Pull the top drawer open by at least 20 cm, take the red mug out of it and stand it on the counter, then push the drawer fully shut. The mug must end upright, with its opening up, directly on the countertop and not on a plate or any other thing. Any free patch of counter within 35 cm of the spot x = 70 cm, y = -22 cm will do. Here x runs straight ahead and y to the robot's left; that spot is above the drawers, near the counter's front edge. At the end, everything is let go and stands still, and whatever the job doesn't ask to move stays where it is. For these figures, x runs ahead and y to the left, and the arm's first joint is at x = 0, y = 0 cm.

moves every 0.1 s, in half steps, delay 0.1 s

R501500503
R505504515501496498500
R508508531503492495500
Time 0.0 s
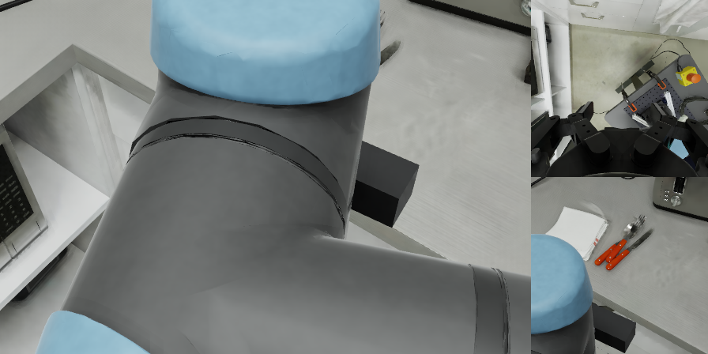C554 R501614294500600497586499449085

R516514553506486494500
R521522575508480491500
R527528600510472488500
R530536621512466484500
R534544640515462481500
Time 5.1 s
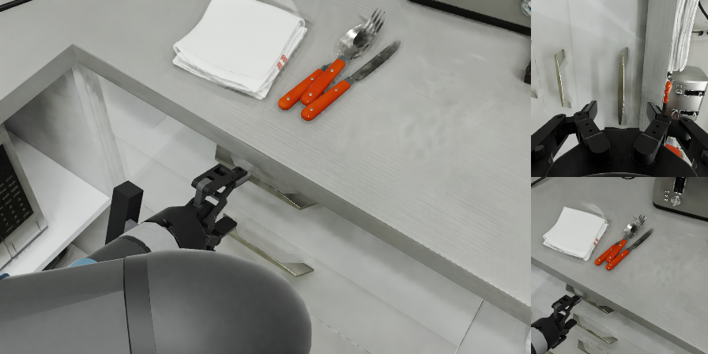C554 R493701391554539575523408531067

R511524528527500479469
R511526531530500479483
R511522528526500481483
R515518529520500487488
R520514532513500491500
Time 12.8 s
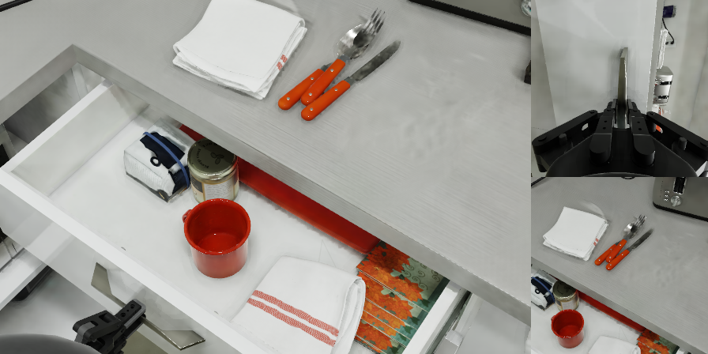C554 R461707351558518580510402514013

R488496485
R490496486
R491496487
R491496487
R492496490
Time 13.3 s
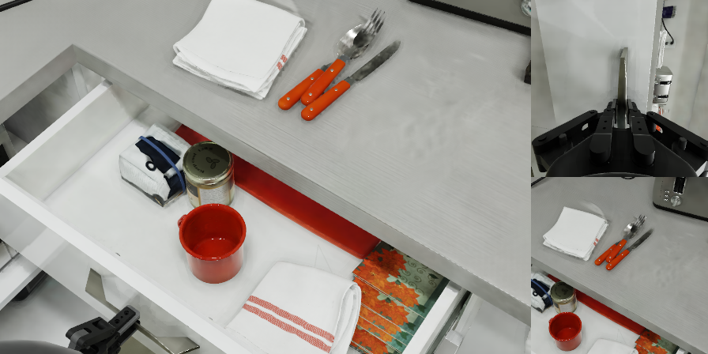C554 R460707349558518580510402514013

R494496491
R494496491
R494494491
R494494491
R494496491
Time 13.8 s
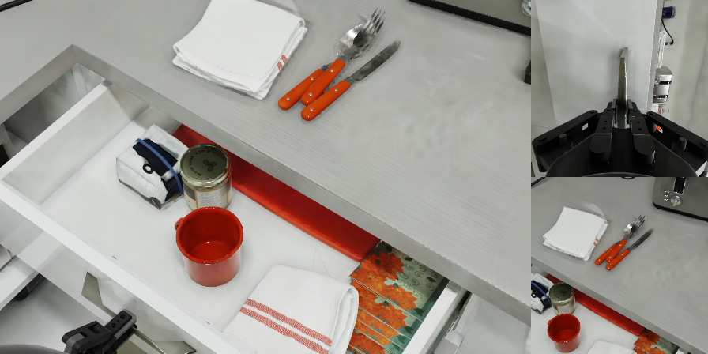C554 R459707348558518580510402515013

R495496492
R495494492
R495494492
R495494492
R495494492
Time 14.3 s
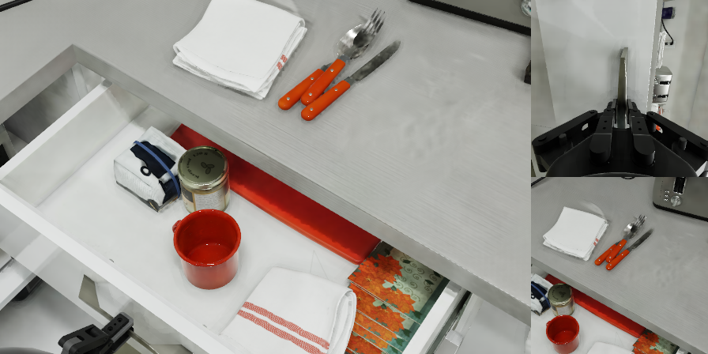C554 R458707347558518580510402515013

R496494495
R498494496
R498494496
R498494499
R498494499
R498494499
R498494499
R498494499
R498496499501502498527
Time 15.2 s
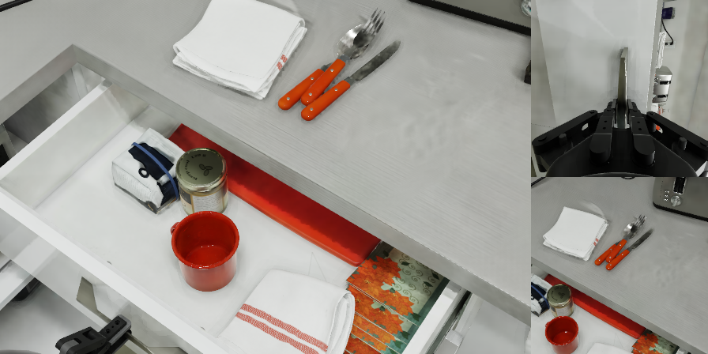C554 R458707346558518580510402515013

R498496496501502498527
R492494490500502500527
R487494483502500501527
R479484473490500508522
R474472467480500516507
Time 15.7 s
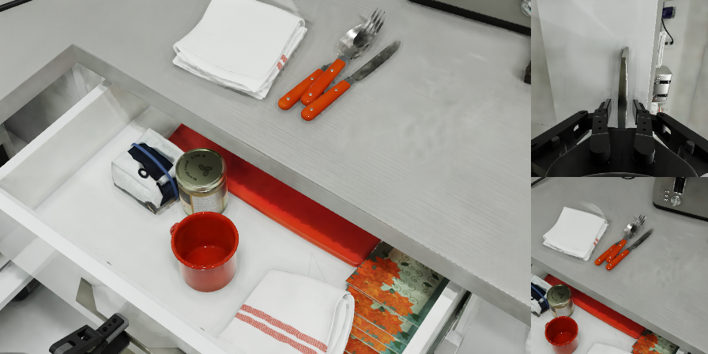C554 R457707345558518579510402515040

R476442471467500526500
R482414477458502533500
R495400490452502538500
R507396497448502541500
R519402512445502541500
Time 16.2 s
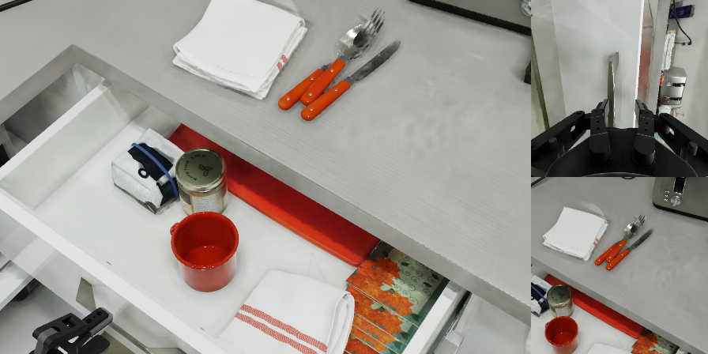C554 R454697343553541574524409534040

R528408523445502541500
R537414535445502541500
R544420547445502541500
R549420557444502543500
R551418565444502543500
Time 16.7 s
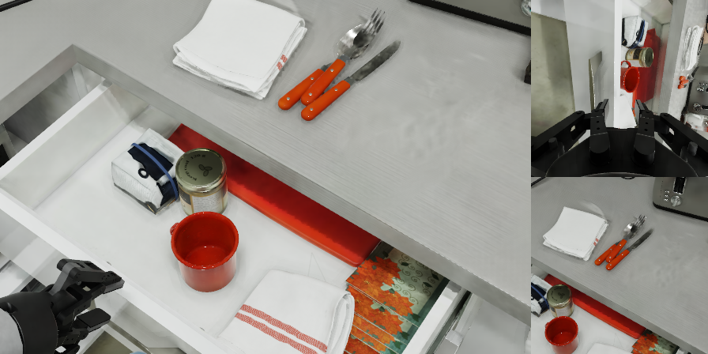C554 R459685348542571557541429558040

R541434552458502533500
R528450534473502523500
R516466520486500515500
R508478510493500507500
R503484507
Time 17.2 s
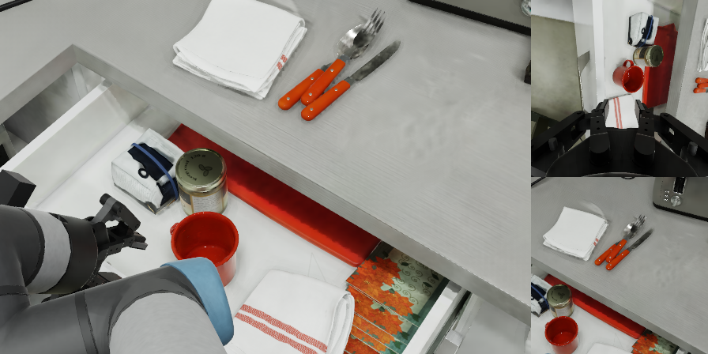C554 R463678353532584543550446568040

R502488504
R501490503
R501492503
R499496502
hold
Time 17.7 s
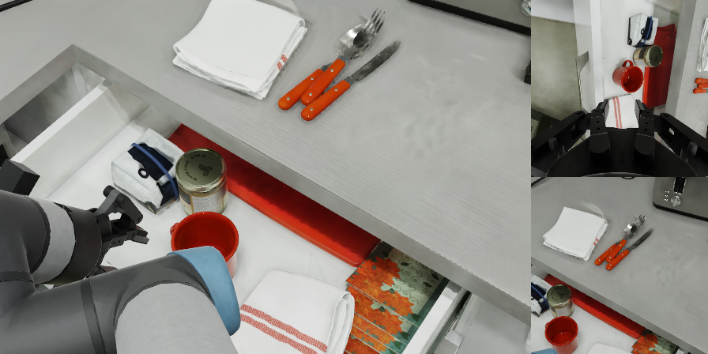C554 R464676354531585542550448569040

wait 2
R504516509494500501500
R515548536477498509500
R532592565457498523500
R553630593436498537500
R568648605426500550500
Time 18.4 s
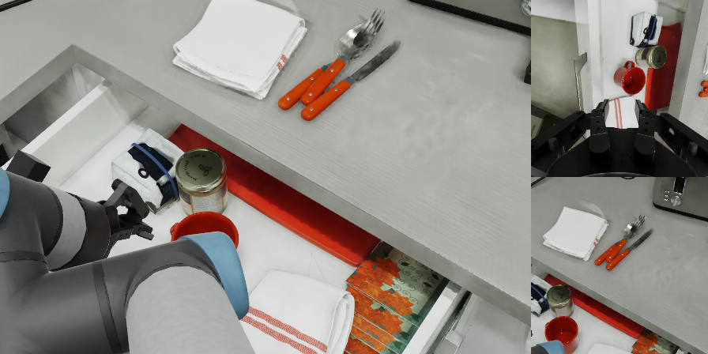C554 R466682359526591533552458574040

R576642600426502557500
R568616579441504552500
R551580554459504538500
R533548530475504524500
R516528515487502513500
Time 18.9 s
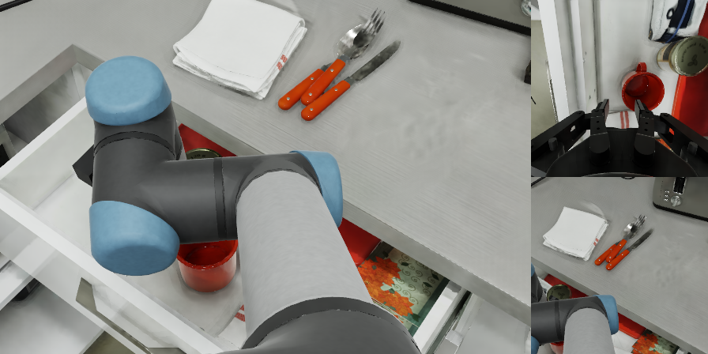C554 R475699372503600503559496581040

R508516505493500507500
R504512500
R503510499
R501508498
R501506498
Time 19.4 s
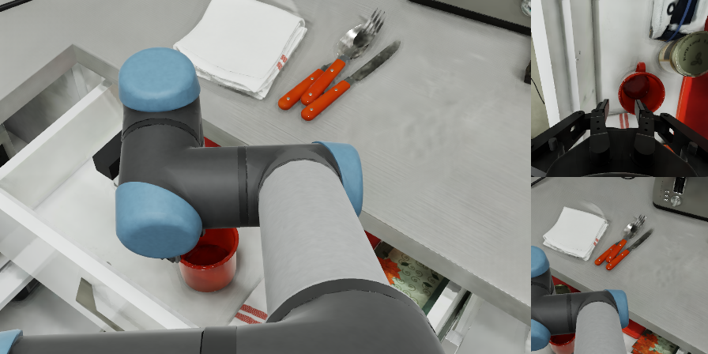C554 R476701373500600500559500581040

hold
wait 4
R497510501
R493522503
R492534505
R491542504
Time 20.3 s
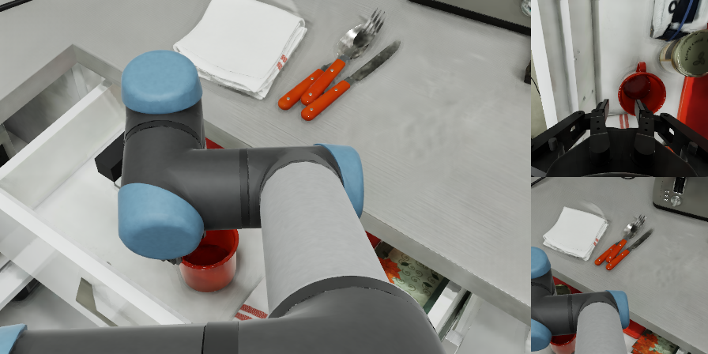C554 R476703373500600500559500581040

R492536502
R494538501
R496540500
R496544500
R497548498
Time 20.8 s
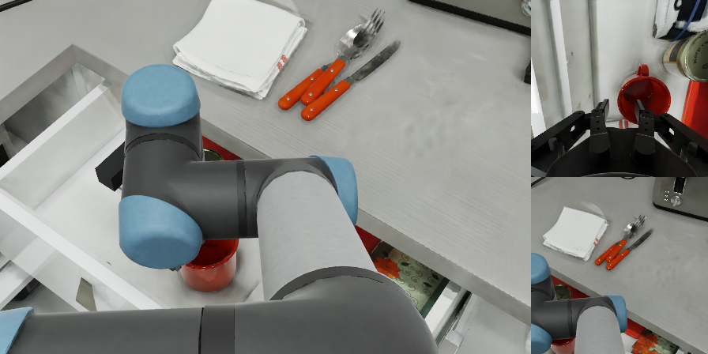C554 R475708374500600500559500581040

R497550498
R498552499
R498550499
R498548499
R498546499
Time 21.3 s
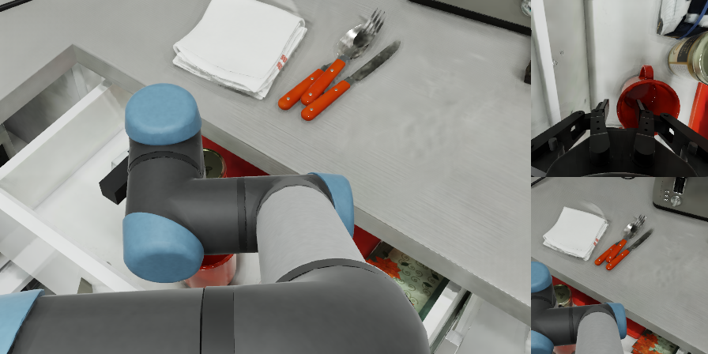C554 R475716374500600500559500581040

R499530497
R499514497
R499506497500500500460
R498502499500500500460
R498500499500500500460
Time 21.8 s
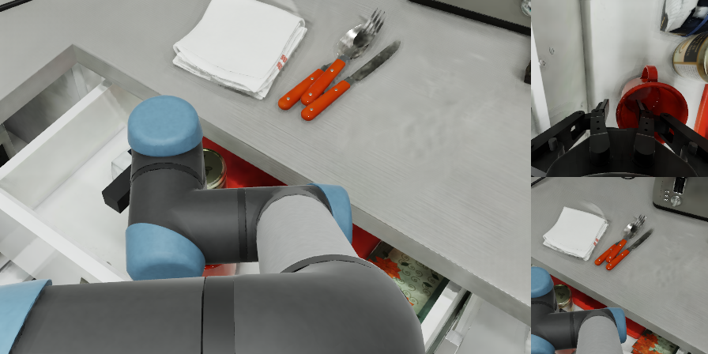C554 R475719374500600500559500581040

hold
R498500499500500500470
R498500499500500500486
R498502499498500499493
R498502499498500499493
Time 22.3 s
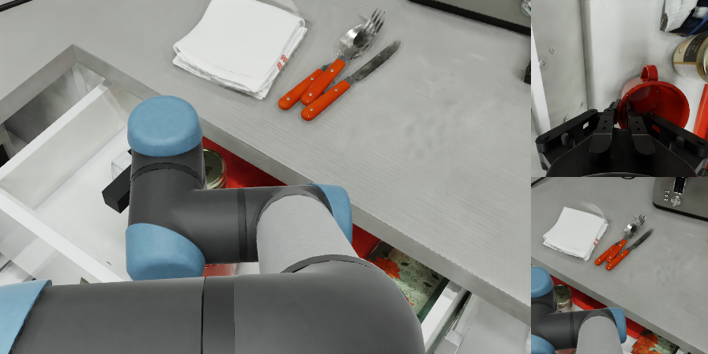C554 R475719374500600500559500581007

R498502499498500499493
R498502499
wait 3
R499490497
R499480497
R499446497
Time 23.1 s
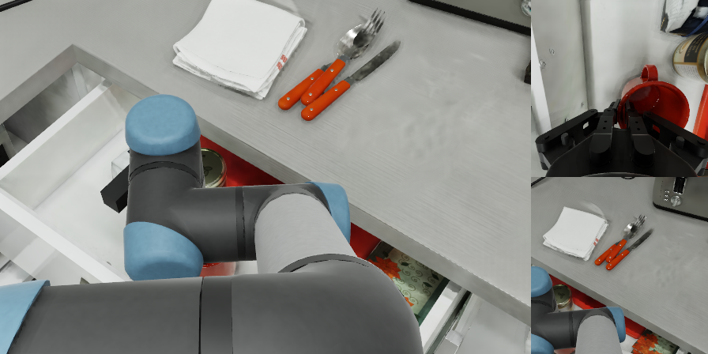C554 R475719373500600500559500581007

R500412500
R501372503
R500340504
R506320502
R507352500
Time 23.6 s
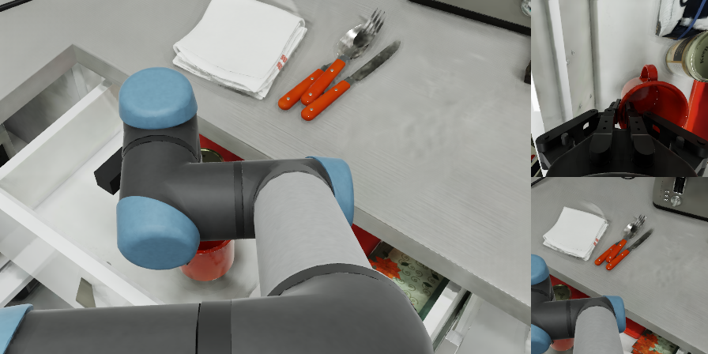C554 R475706373500600498559501581007

R512346496
R527344484
R542332475
R537364479
R550370470
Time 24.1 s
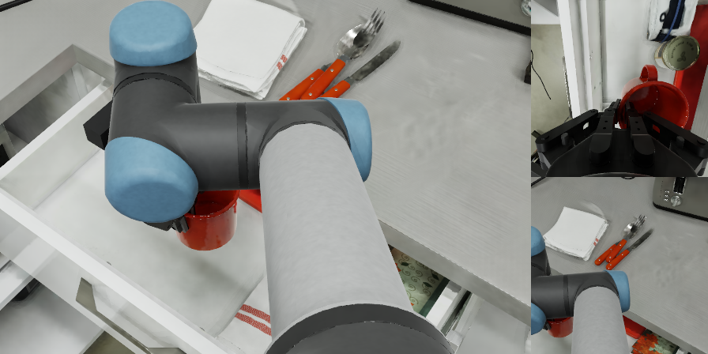C554 R478682370500600498559501581007

R559378464
R557394465
R552408467
R538434477
R524456484
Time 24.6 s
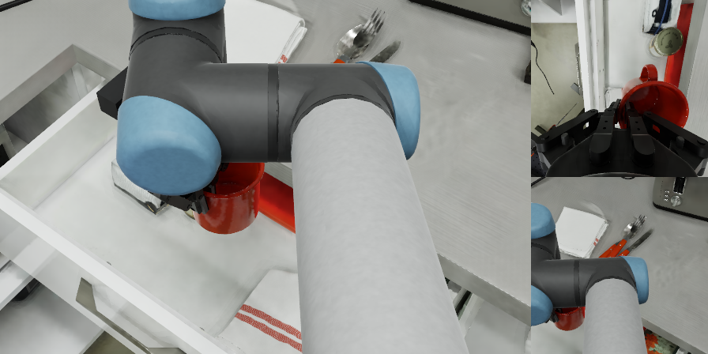C554 R484668366500600499559501581007

R515472491
R509482496
R506488499
R504492500
R503496499
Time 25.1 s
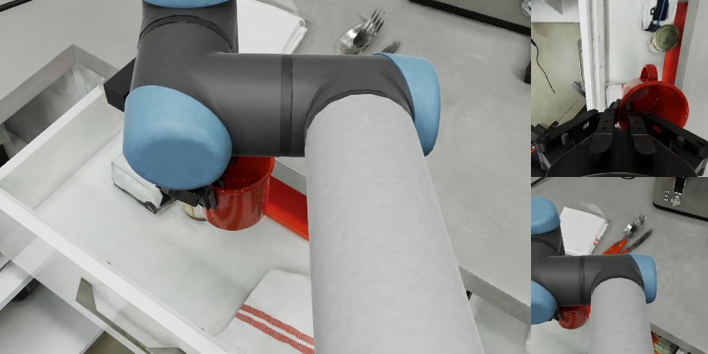C554 R487664365500600499559500581007

hold
hold
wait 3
R555506540503500499493
R691522609506500499493
R689520608
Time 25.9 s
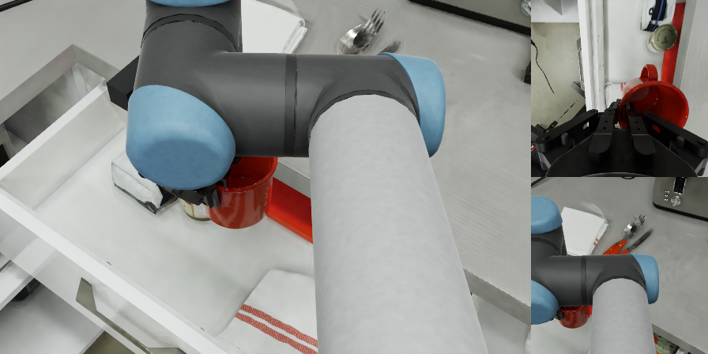C554 R490664367500600500559500581007

R812536646507500497493
R756530612
R698524580
R694526564502500497493
R635520541
